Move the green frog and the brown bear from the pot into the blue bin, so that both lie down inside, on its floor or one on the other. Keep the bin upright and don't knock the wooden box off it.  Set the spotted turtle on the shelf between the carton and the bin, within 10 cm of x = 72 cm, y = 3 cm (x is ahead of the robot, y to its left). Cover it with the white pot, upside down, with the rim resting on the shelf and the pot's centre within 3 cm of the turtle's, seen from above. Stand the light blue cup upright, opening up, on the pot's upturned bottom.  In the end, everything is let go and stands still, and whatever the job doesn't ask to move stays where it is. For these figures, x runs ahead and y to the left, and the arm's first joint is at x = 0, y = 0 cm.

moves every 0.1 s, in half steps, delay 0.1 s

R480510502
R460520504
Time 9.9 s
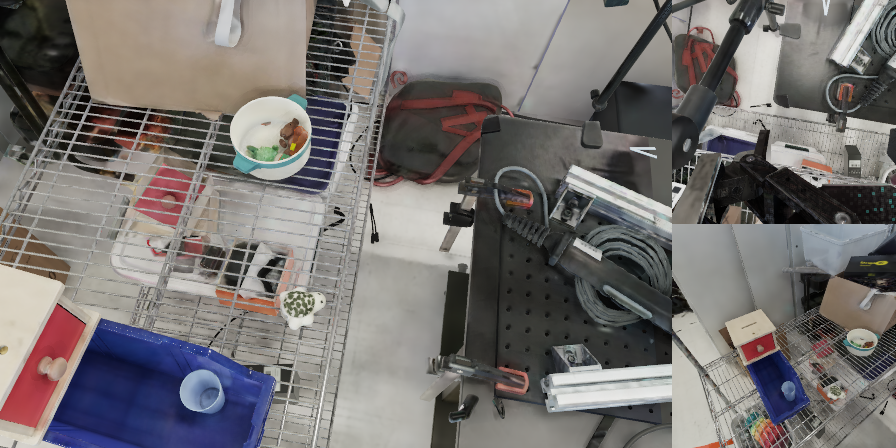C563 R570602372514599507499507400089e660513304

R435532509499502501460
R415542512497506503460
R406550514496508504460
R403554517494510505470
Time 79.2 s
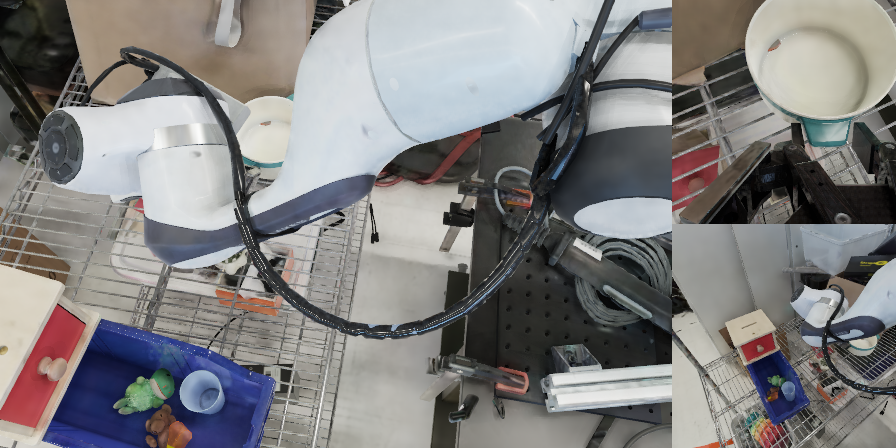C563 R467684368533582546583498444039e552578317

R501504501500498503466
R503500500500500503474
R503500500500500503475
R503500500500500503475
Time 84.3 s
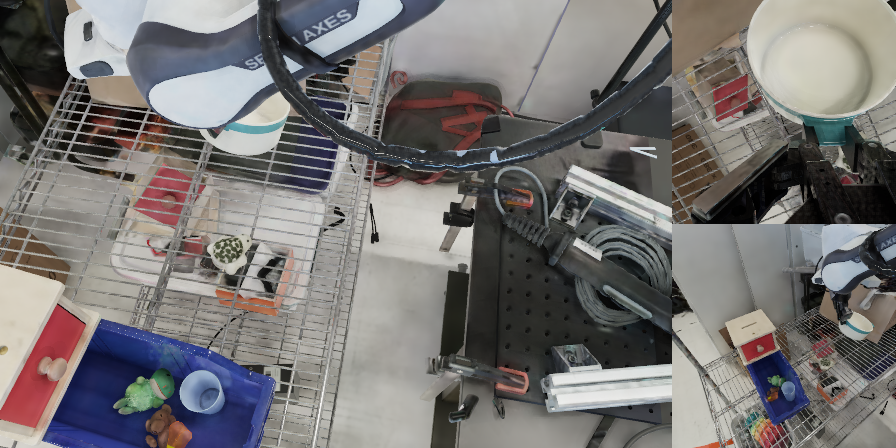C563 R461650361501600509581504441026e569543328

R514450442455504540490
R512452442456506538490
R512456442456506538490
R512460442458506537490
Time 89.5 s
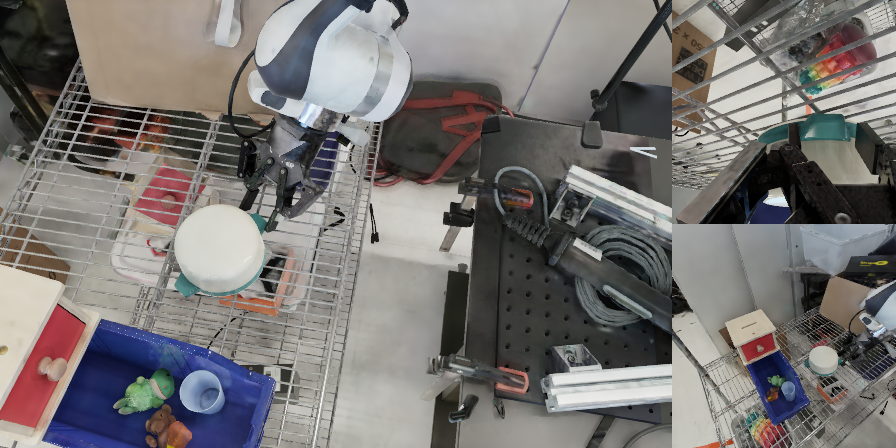C563 R473691348456575451575501434048e577557357

R518510505504504493500
R514502500
R510496499
R506492500
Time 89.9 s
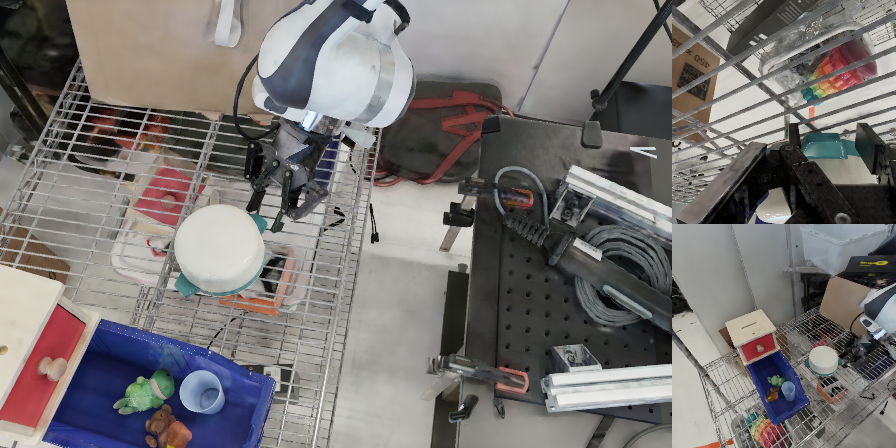C563 R475693349458578454573500432048e576556355

R503492500
R500496500
hold
hold
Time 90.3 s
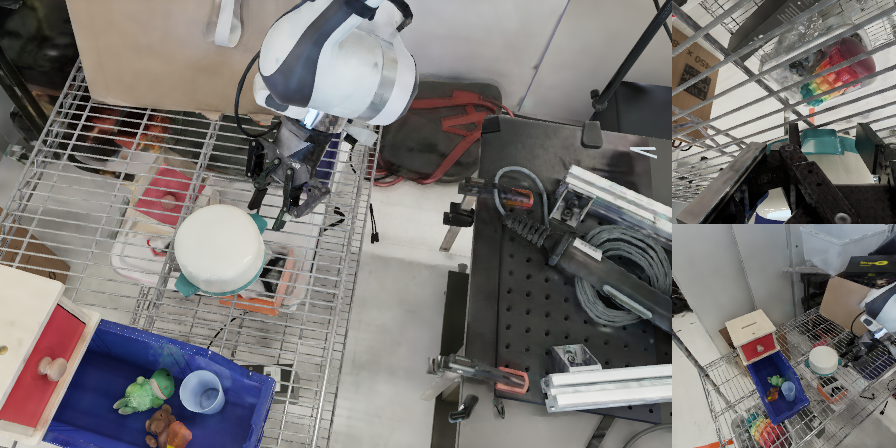C563 R475692349458578454573500432048e576555355

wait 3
R508484512
R518466522
R532426528
R546390528497496500500
R544360491493490501500
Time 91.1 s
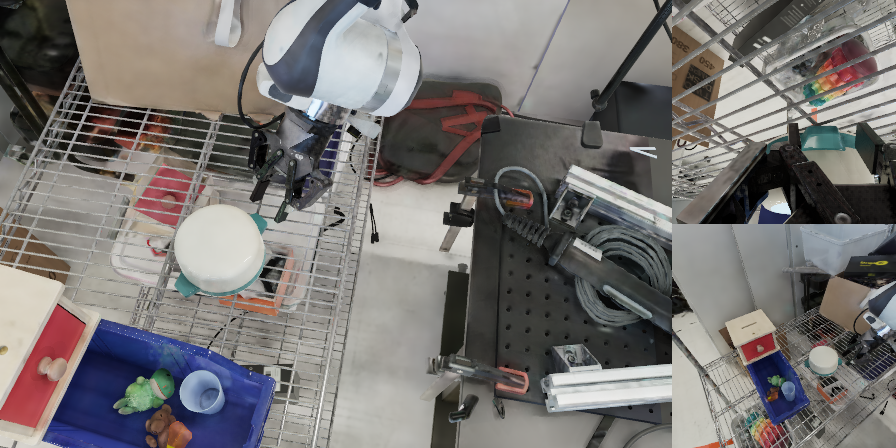C563 R477688352457578455573500432048e579552355

R538346453491484503500
R527350414490480504500
R516360389490476504500
R509374376494474503500
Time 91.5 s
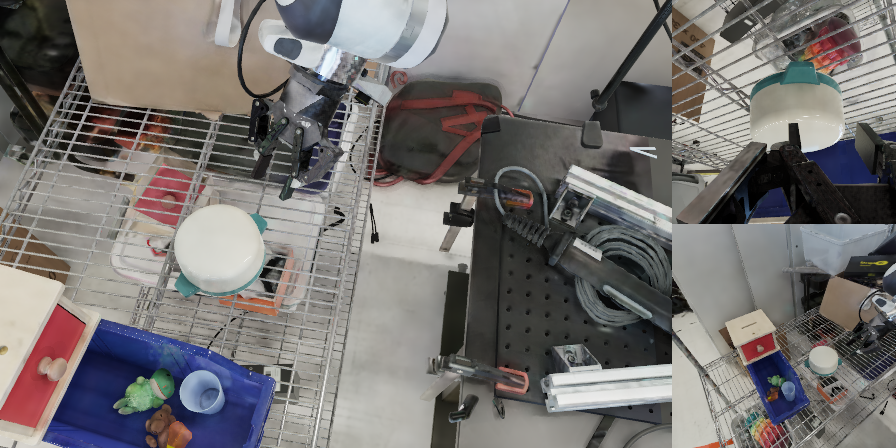C563 R479668348459575449577500437048e586539350

R504384373498476504500
R497394371506476503500
R493400367511476500500
R492418378516480499478
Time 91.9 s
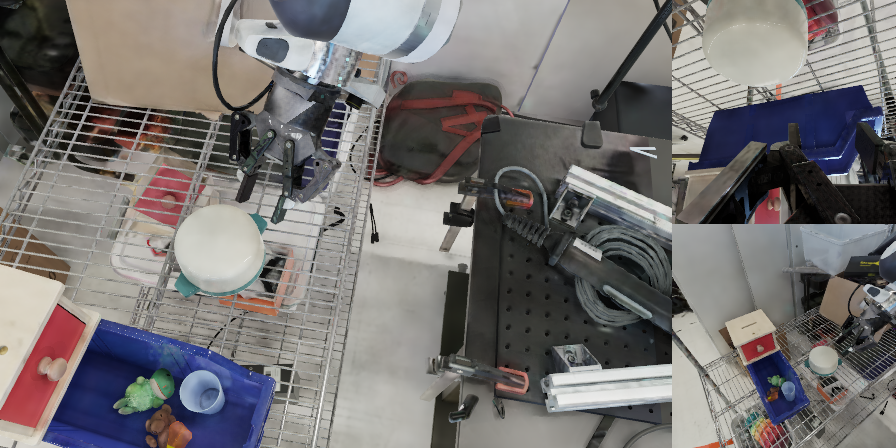C563 R478651327464575444585501447048e590528340

R490432391520482498478
R490444405523486498480
R491460437518490499490
R486470439521492499500
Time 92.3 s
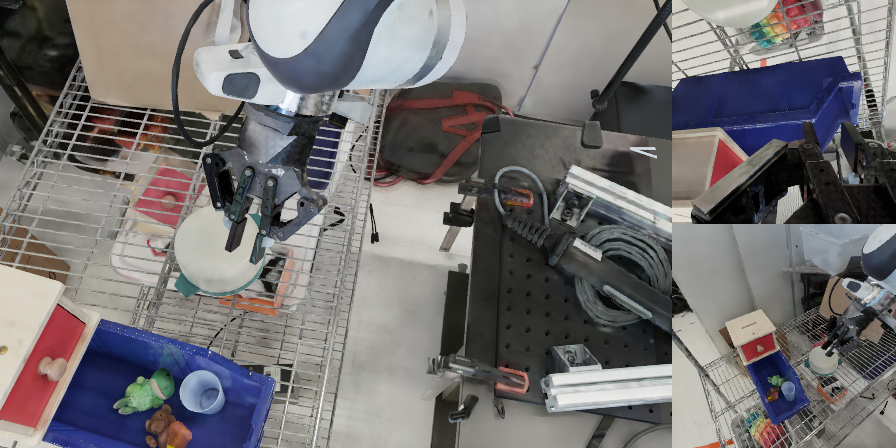C563 R477643312470580447589504455026e592524331

R484478436526492498500
R478482424530492497500
R479484440524494499500
R475494436527494499500
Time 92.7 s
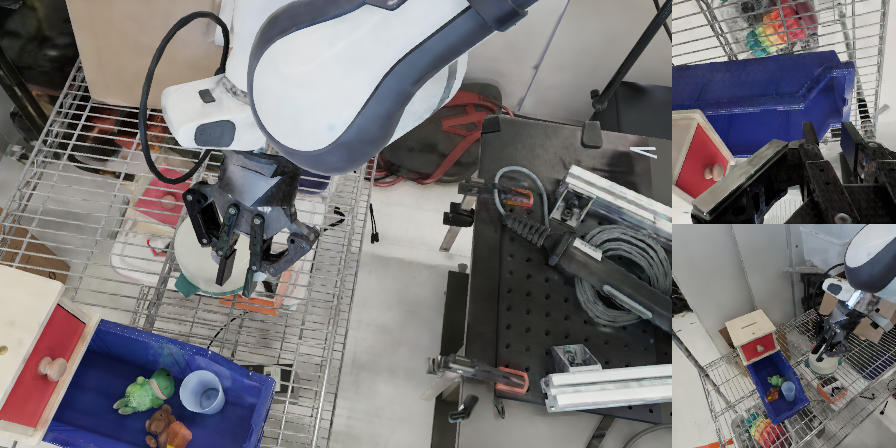C563 R476640302475586456592506460026e592522324

R471504437531492498500
R468512442531492495500
R462528437534492495500
R455546438536490494500
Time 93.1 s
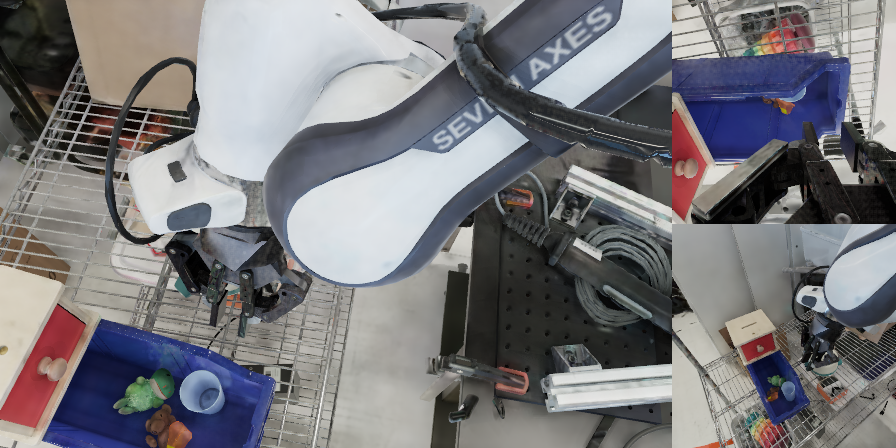C563 R475642291481594471594509467026e589522317

R456548453528492495500
R454568460529492492500
R456580470530492491500
R461578479529492490500
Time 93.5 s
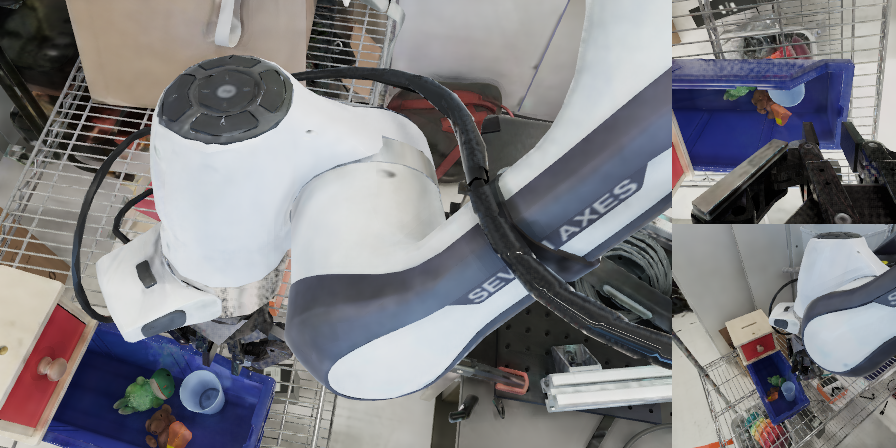C563 R473649285485598487596511473026e583526311

R464576482521494491500
R466568485516496493500
R469558493511496495500
R472550496509498495500
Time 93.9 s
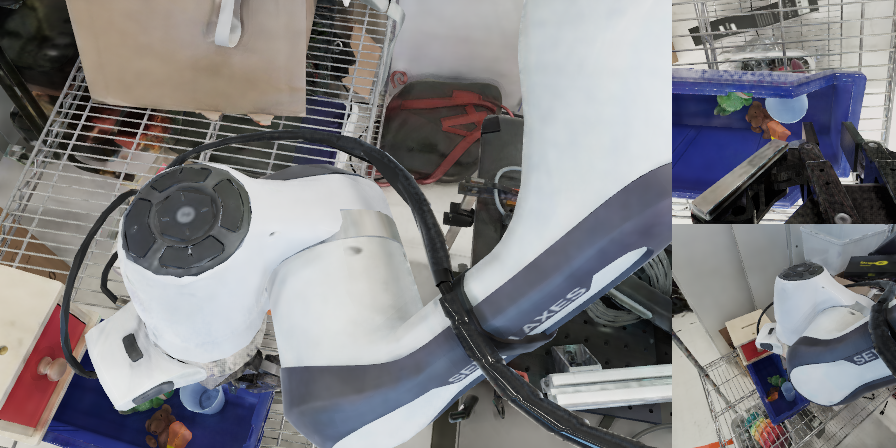C563 R471658283488599496597511476026e577531307

R476544495507498496500
R478536494506498497500
R479532492506498497500
R480530491
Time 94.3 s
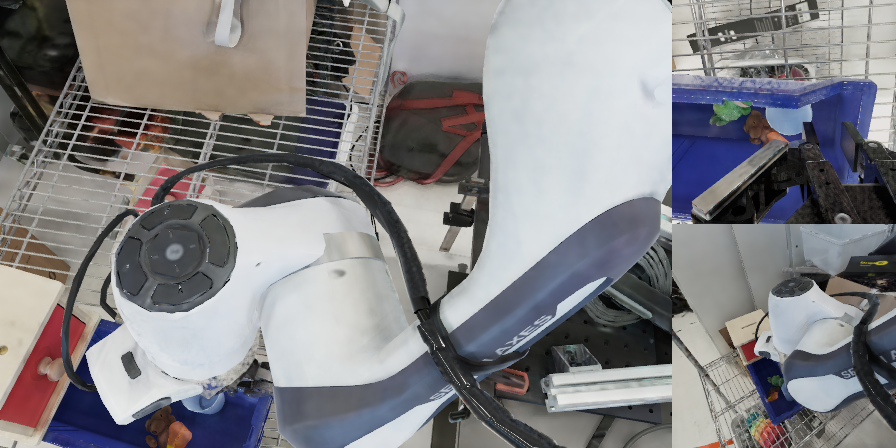C563 R470663283489599499597510477026e574534306

R482530492
R482530492504498496500
R482526492
R482520492
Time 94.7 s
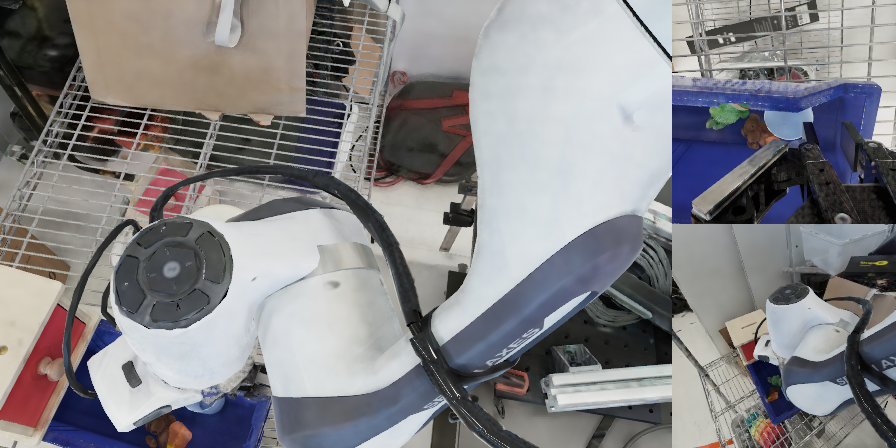C563 R470666283490599501597510478026e572536305

R483516494
R485512495
R486512494
R487510495
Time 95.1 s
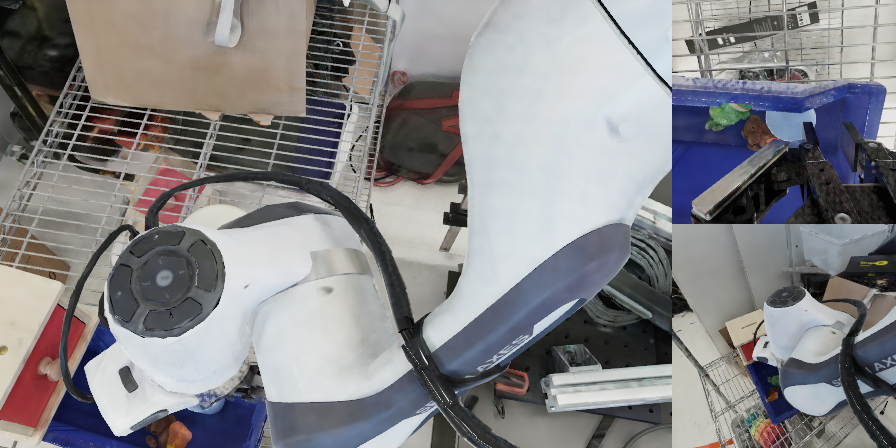C563 R469667282491600501597509478026e571537304

R490510495
R494506497
hold
hold
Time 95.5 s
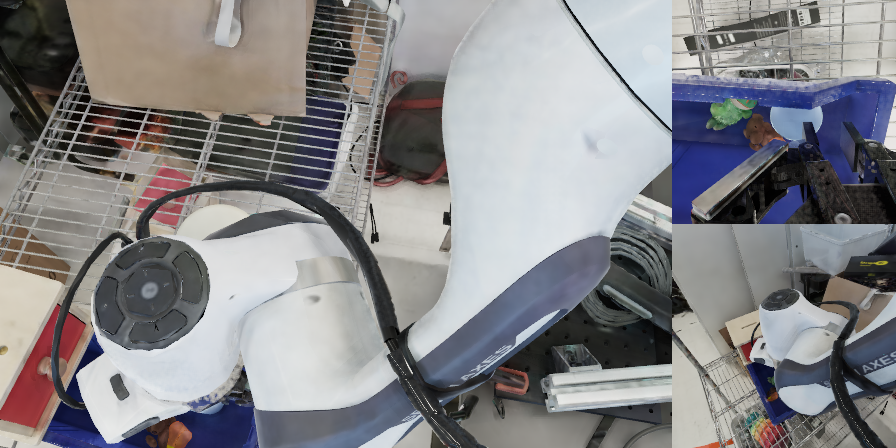C563 R467668282491600502597509478026e569539304

R504496502
R504496502
R504496502
R504496502
R504496502
R504496502
R504496502
R504496502
R504496502
R504496502
R504498502
R506498500
R506500500
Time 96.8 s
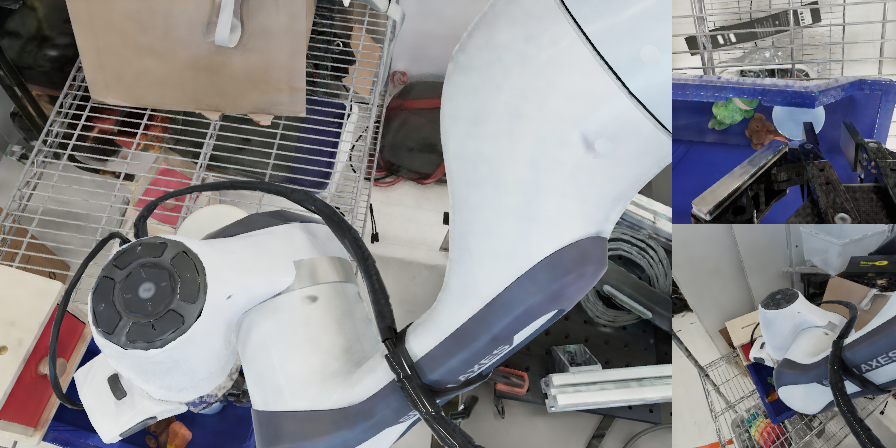C563 R467668282491600502597509478026e569539304

R506500500
hold
hold
hold
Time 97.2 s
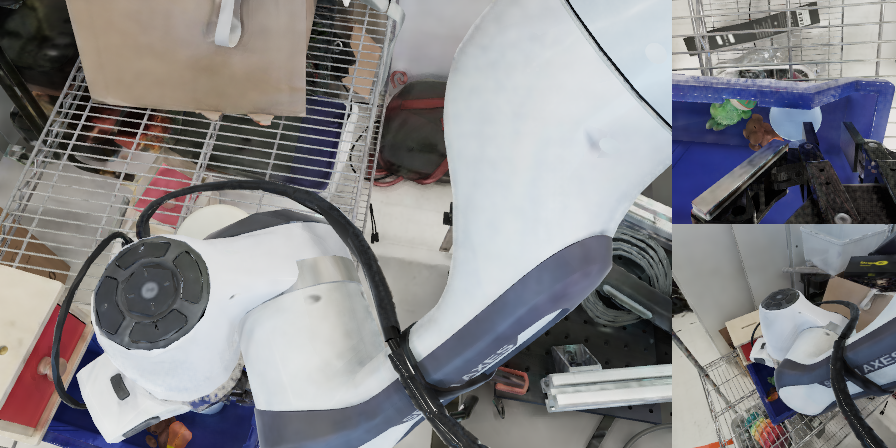C563 R468668282491600502597509479026e570539304

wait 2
R497518500
R496536501
R493550501
R487560501
R482562498
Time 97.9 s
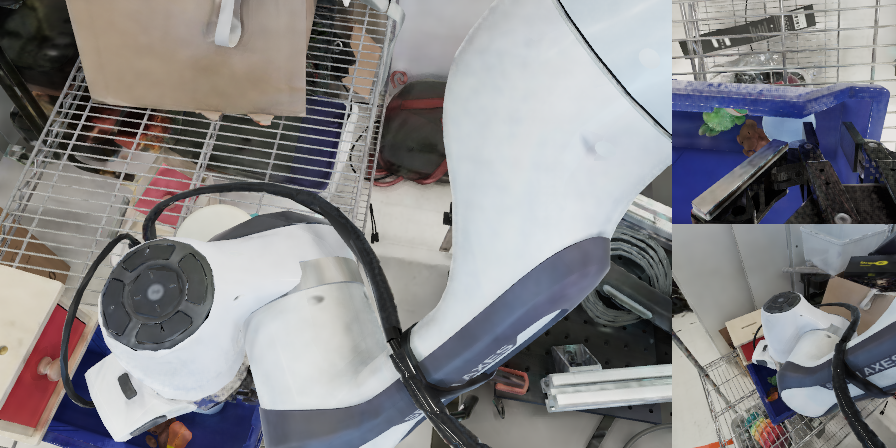C563 R469671283493600502597507478026e569539304

R477558497
R475550494498500507500
R472542494498500507500
R471536492498500507500
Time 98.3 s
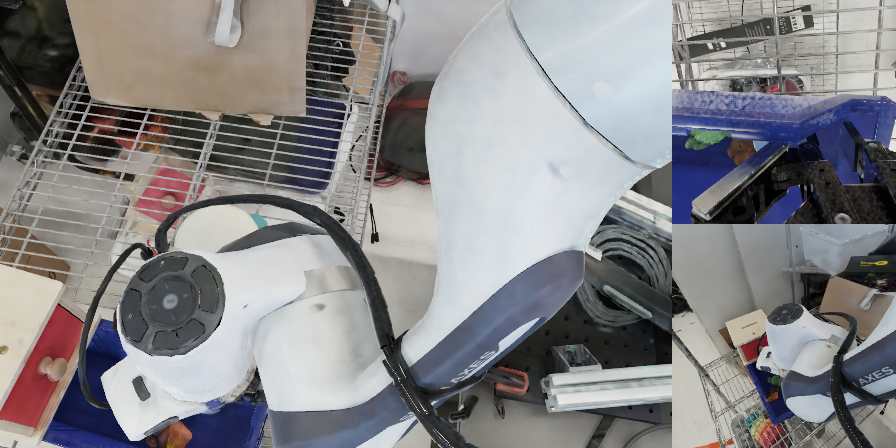C563 R470676283493600502597507478026e567542304

R475540494
R476540492
R476540492
R478538494500498503474
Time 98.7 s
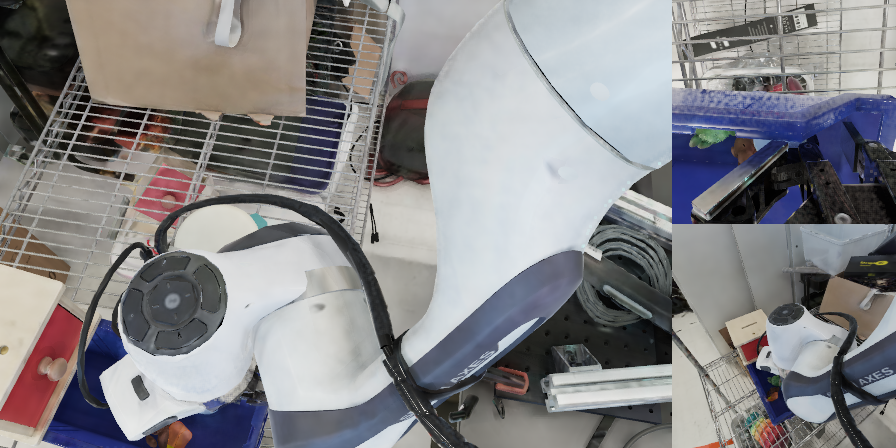C563 R469676283492600502597508478026e567542304

R479538492500498503474
R479538492500500503477
R480540491500500503487
R479538489
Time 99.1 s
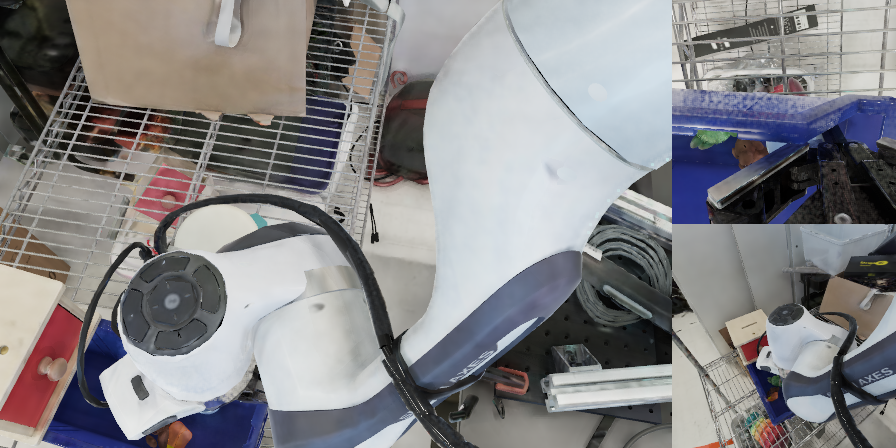C563 R469676283492600502597509478002e567542304

R482538492
R486538494
R487538493
R489538494
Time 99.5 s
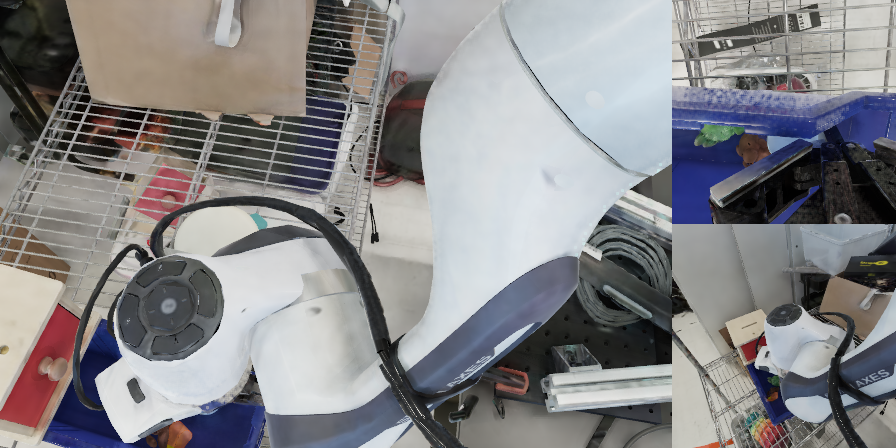C563 R468676283491600503597509478000e567542303

R489538494
R489538494
R489538494
R489528494
R489518494
R490496493
R492472494
R492444494
R495418494
R500428494
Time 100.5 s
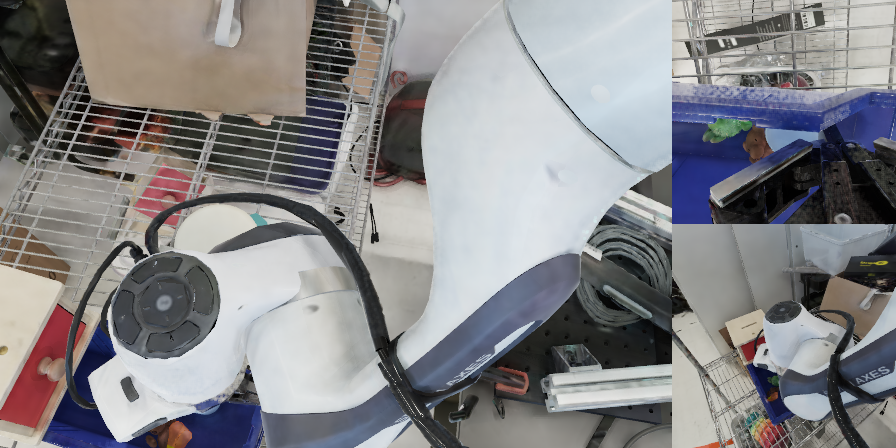C563 R466673283490599503597511478000e567542303

R506448495
R509474495
R511492495496500496500
R511498495496500496500
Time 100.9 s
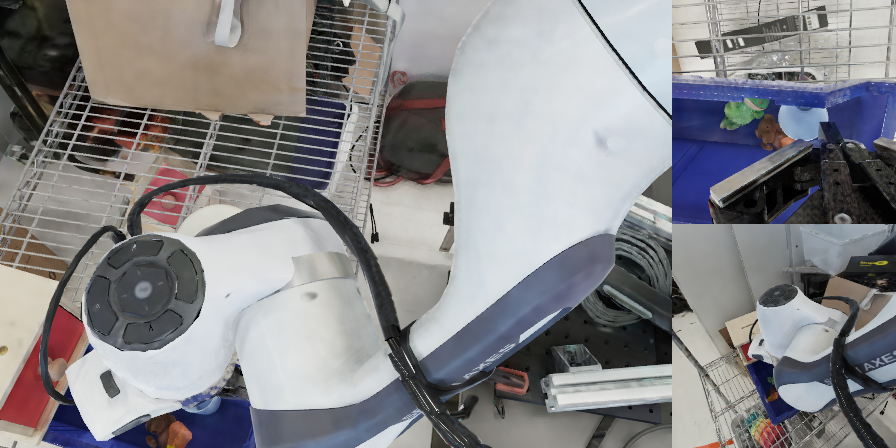C563 R465666283489599504597511478000e570538304

R509498497
R504498499
hold
hold
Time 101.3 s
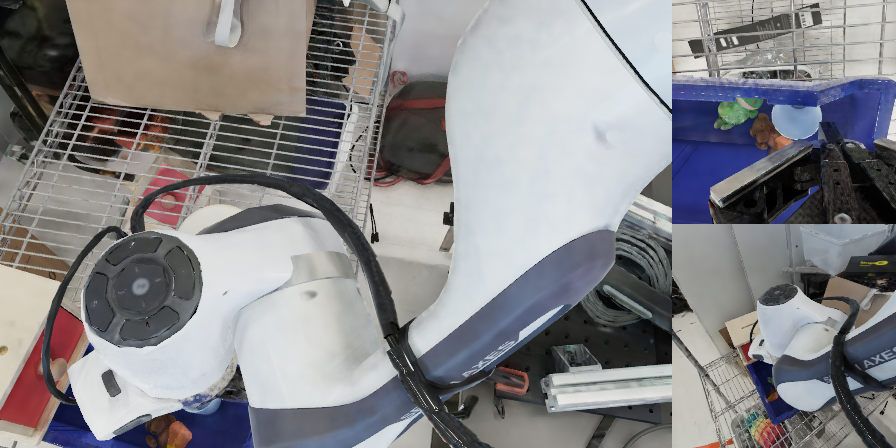C563 R466666282491600502597509477000e570538304

hold
hold
hold
hold
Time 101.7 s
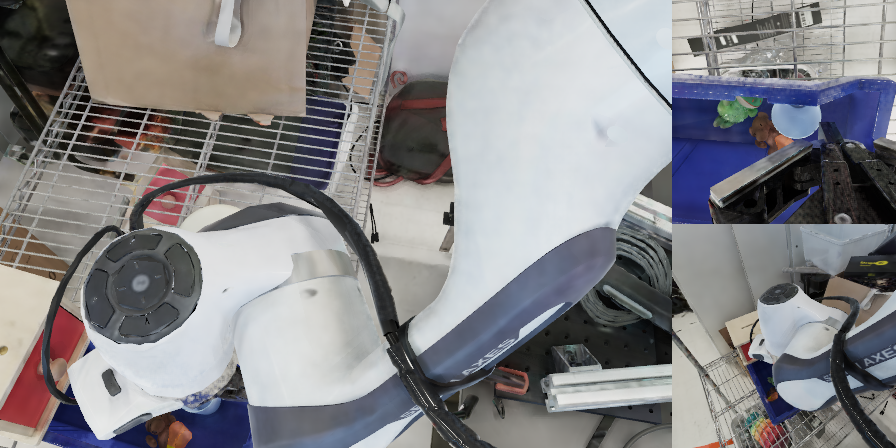C563 R466666282491600502597509478000e570538304

hold
hold
R500500500500500500526
R500500500500500500526
R500500500500500500524
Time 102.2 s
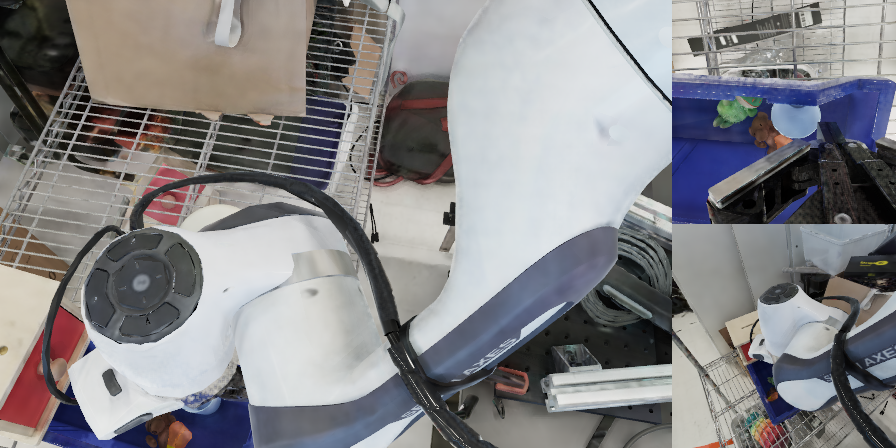C563 R466666282491600502597509478007e570538304

R500500500500500500514
hold
hold
hold
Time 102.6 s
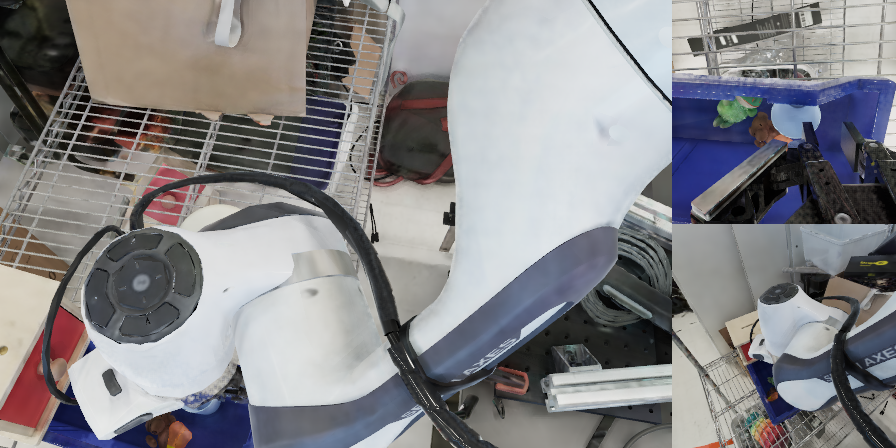C563 R467666282491600502597509478027e570538304

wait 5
R499512501
R497526500
R496546498
R492560500
R486556500
R479558498
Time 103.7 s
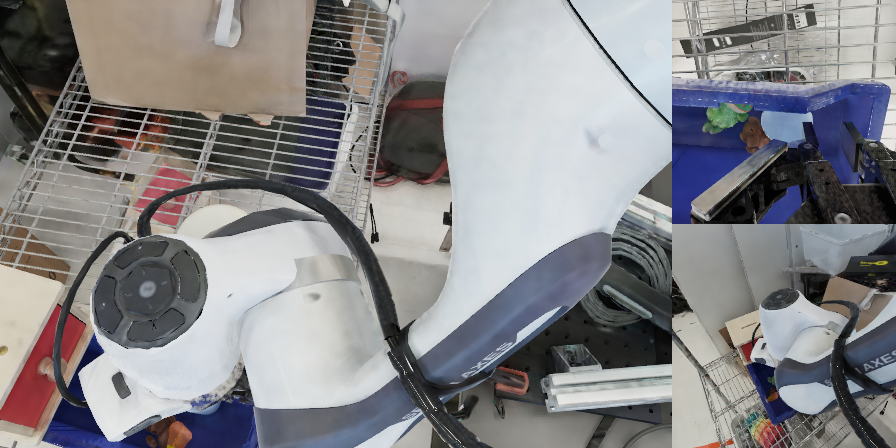C563 R469669282493600502597507478027e569539304

R473552501500498506500
R470544501501498507500
R467542500501498507500
R466538502501500507500
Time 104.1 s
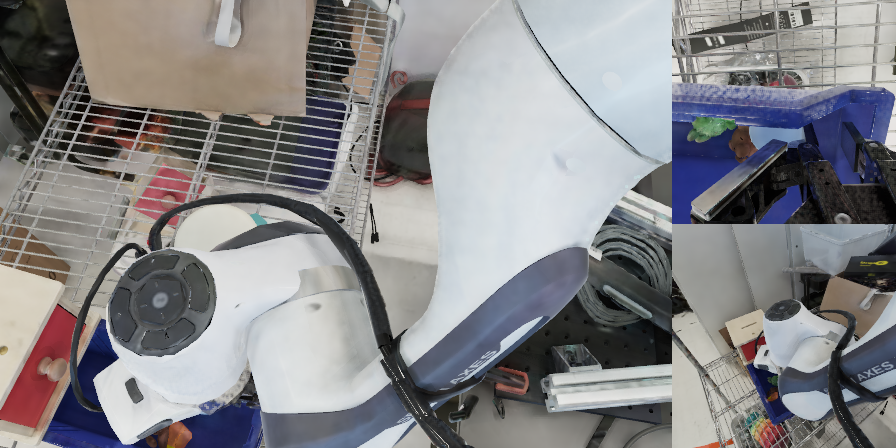C563 R470675282494600501597506478027e567541304

R466536502501500507500
R466536502501500507500
R467540503501498507500
R469544502501498507500
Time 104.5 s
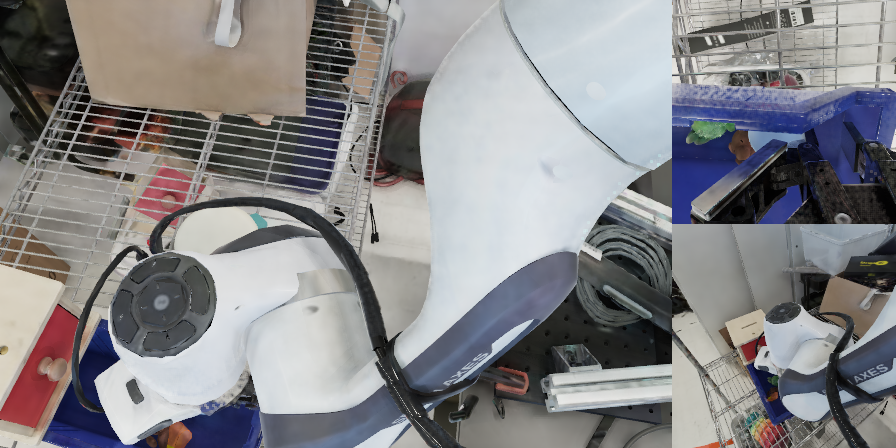C563 R469676282494600501597506478027e567542304

R469548502501498507500
R472546502503498506500
R472546502503498506500
R473546503503498506473
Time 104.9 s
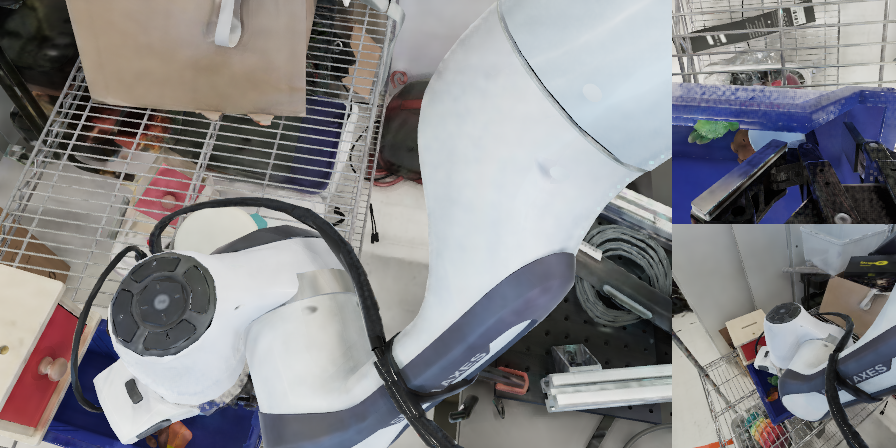C563 R468676282493600501597507478027e566543304

R473546503503498506473
R474546502503498506476
R477546502503498506486
R477544502
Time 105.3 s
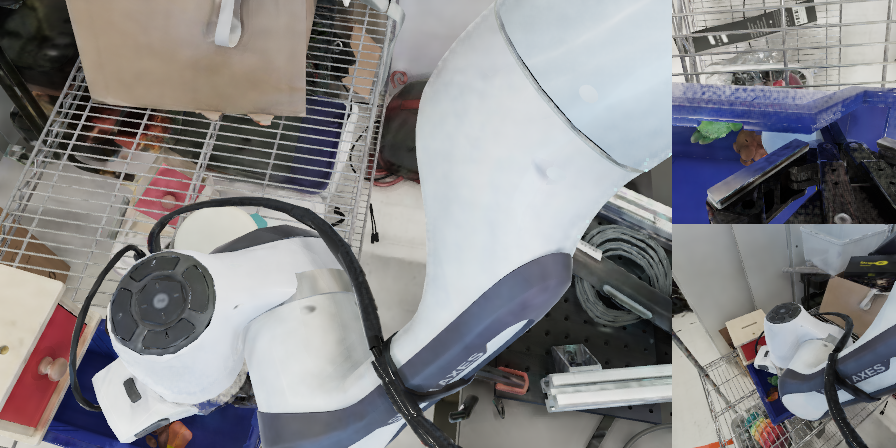C563 R468677282493600501597507478002e566543304

R477544502
R477544502
R477544502
R477544502
R477544502
R477544502
R477544502
R477544502
R477544502
R477544502
R477544502
R477544502
R477544502
R477544502
R477544502
R479514501
R479484501
R473474501508500500540
R469468499516502496540
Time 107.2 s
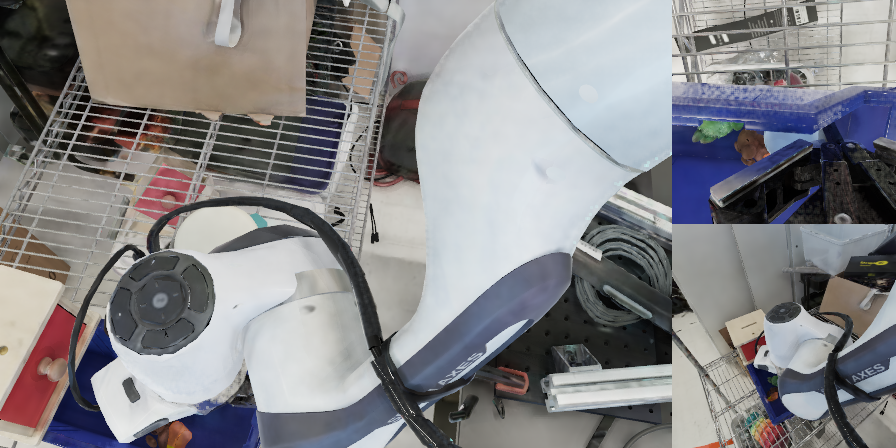C563 R467676282492600501597508478001e566543304

R463476496523502492540
R459486495527504491540
R456500497529506492540
R458512499523506495537
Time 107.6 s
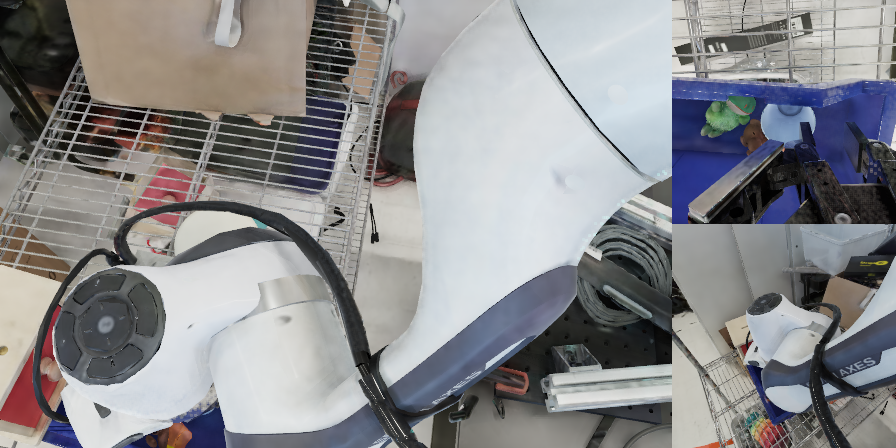C563 R466670281498600508598504479035e566543301

R456524503523508495528
R456528506524508496519
R452528507524508496509
R453526503523506498500
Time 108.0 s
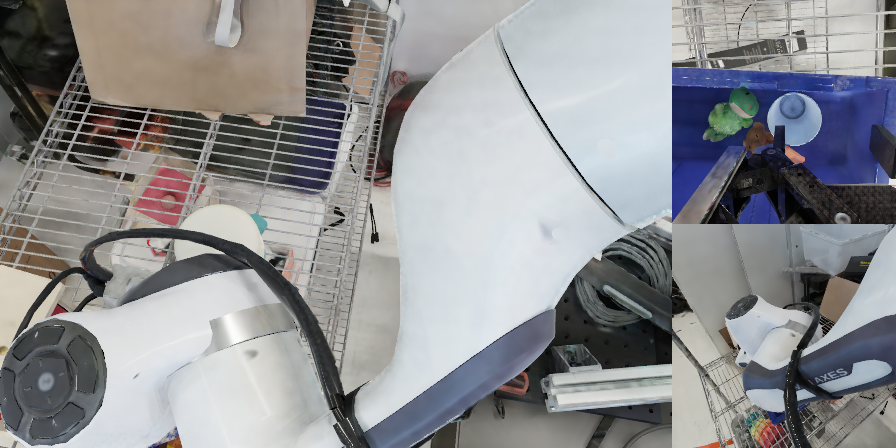C563 R464670281503599516598500478068e564547297

R458522502520506501500
R463520502514506503500
R469518505513504505500
R473516506511504506500
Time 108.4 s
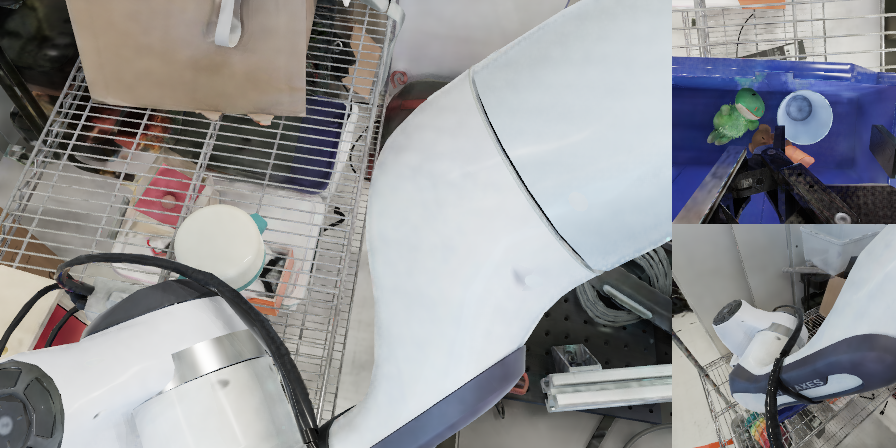C563 R462671280506598520597499477068e562552295

R476516509511504506500
R479516506510504505500
R481514504508504503500
R486510500506502503500
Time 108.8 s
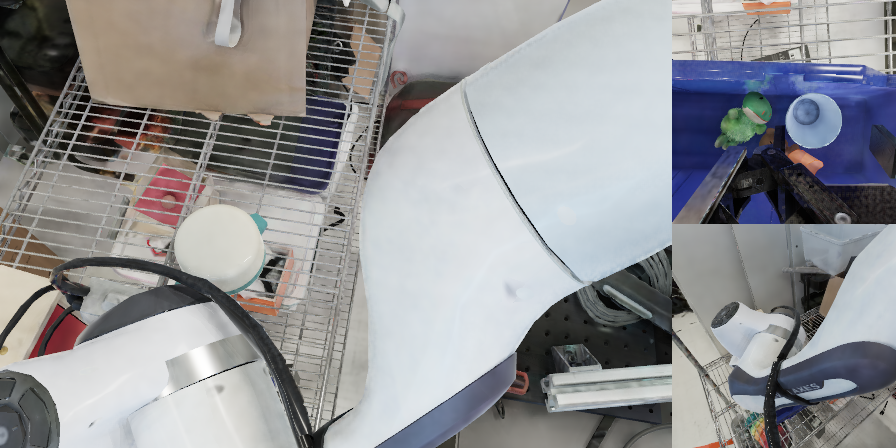C563 R460672281505597523597501476068e561554294

R492506500
R496500501
hold
R501496501
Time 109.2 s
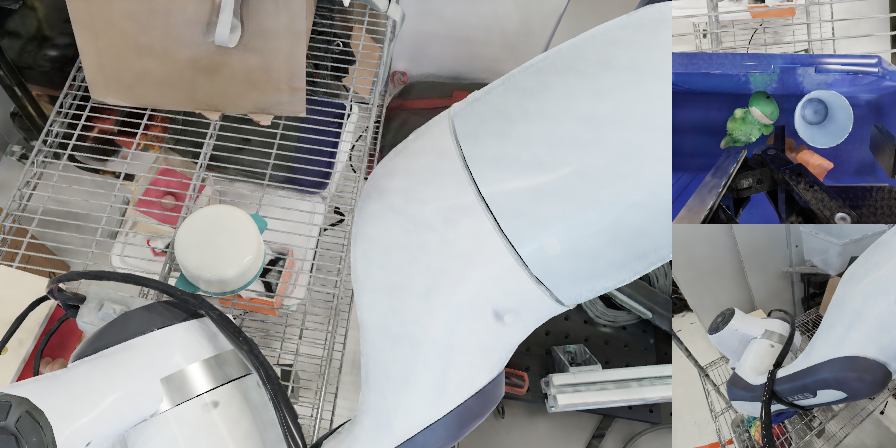C563 R458673281504597525597502476068e560557293

R504496502
R506498500
R506498500
R506498500
R506498500
R506498500
R506498500
R506498500
R506498500
R506498500
R506498500
R503498500
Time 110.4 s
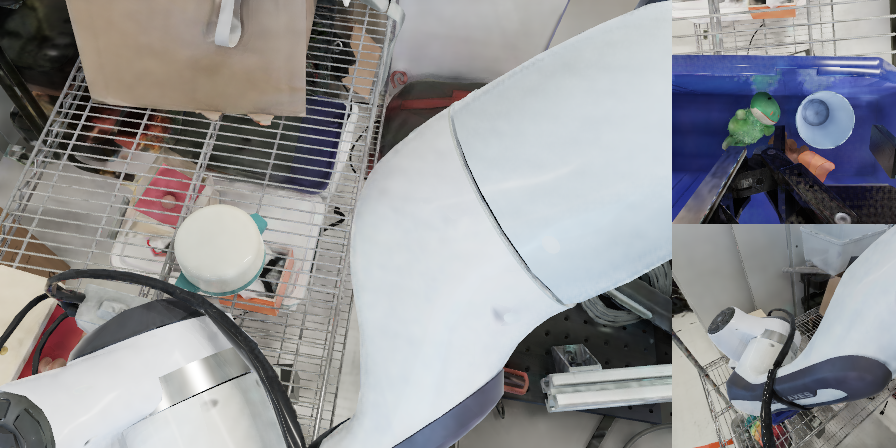C563 R458673281504597525597502476068e560556293

hold
hold
hold
hold
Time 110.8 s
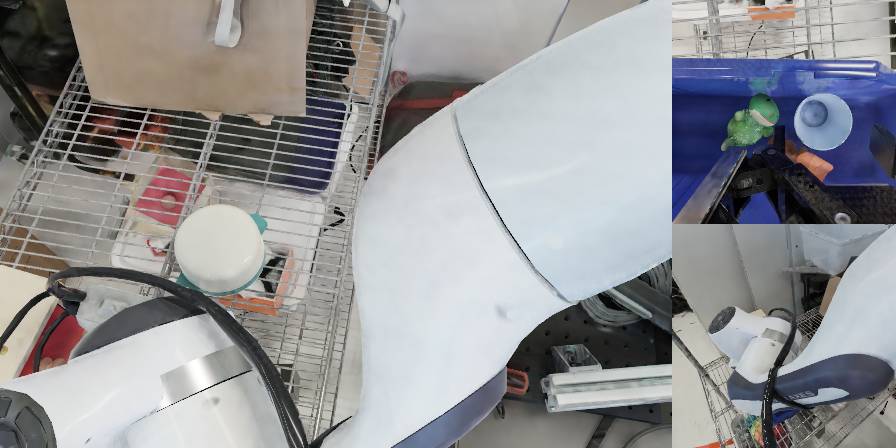C563 R459673281504597525597502475068e560556293

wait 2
R499506501
R501512504499500499500
R500512506
R498516507497500497500
R498518507
R497518506
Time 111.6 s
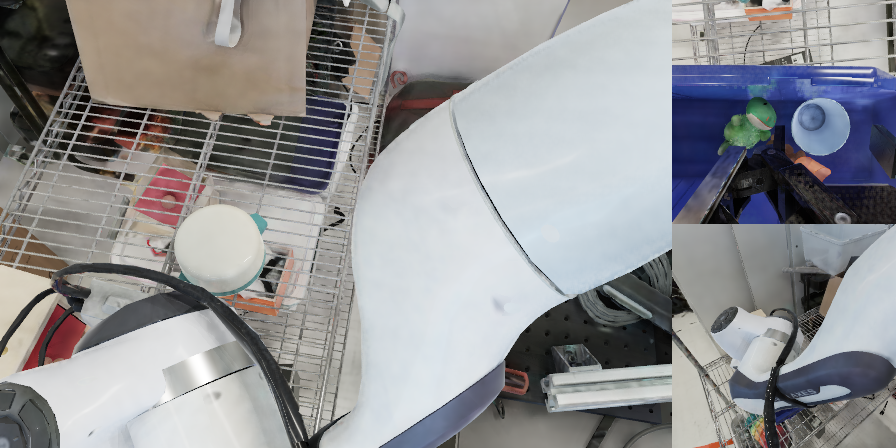C563 R459674282505597525597501475068e560556293

R497524506496500498500
R494526503
R494526500
R493530498
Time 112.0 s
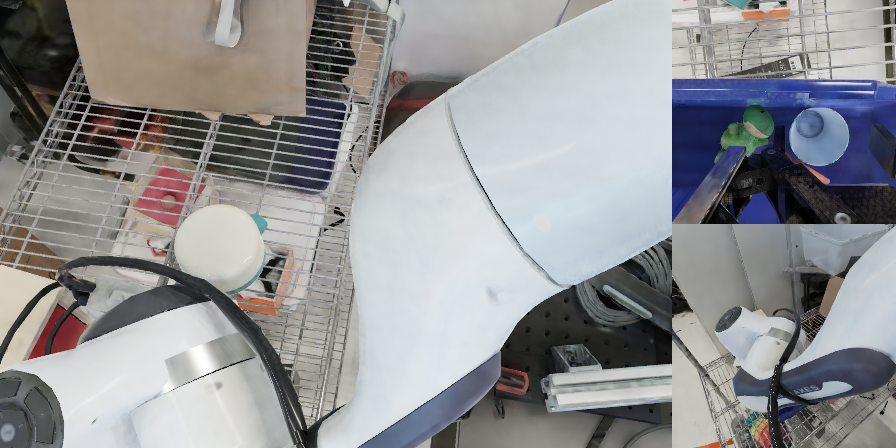C563 R460675284507597525597500474068e560556294

R492532497
R487532495
R486532497
R486532497
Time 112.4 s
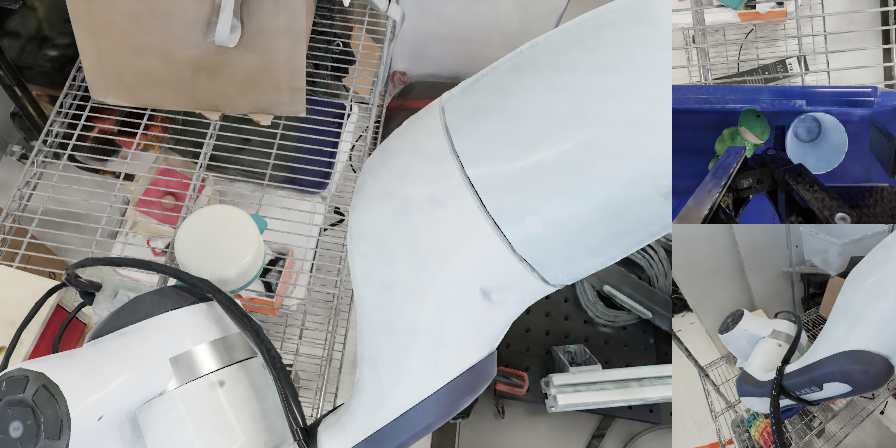C563 R461677285507597525597499474068e559557295

R483528497
R485524495
R485520495496498501460
R483516494497498503460
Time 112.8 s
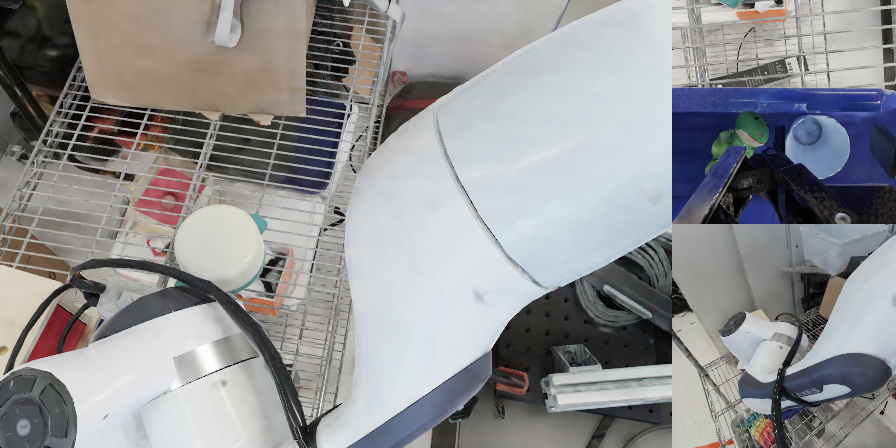C563 R461678285508597524597499474067e559557295

R483516494497498503460
R483516494497498503460
R485514495497498503460
R485514495497500503460
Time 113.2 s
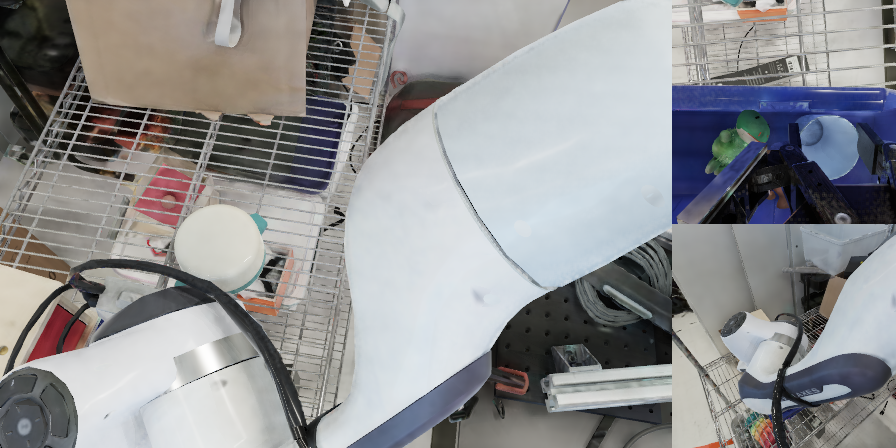C563 R461679285507597524597499475048e559557295

R500500500500500500460
R500500500
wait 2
R500498500
R500494500
R497490500
R497484500
R496478498
R496474498
